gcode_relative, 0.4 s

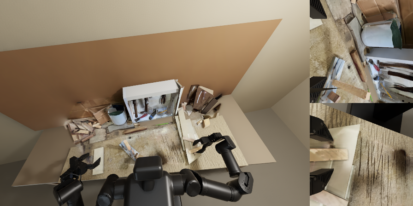R 277 -430 113, -10 45 -89, 98 21 0, 59. L 263 442 233, 74 -33 -59, -39 -92 3, 108. Camera -57 -53 1244, 63 -3 -77, -8 -100 -3

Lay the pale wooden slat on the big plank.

T1 G91 G1 X-0.2 Y-1.7 Z-24.2 A0.1 B-0.1 C0.0 S57.8
